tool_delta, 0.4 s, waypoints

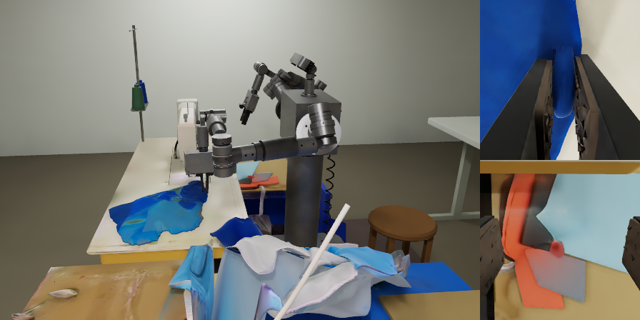R 19 595 2261, -35 94 -4, -11 0 99, 61. L -141 692 1551, 1 100 -3, 97 0 23, 9. Camera 951, 0 34 94, 100 0 0

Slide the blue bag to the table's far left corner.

R500500500500500500499 L488465499500500499491
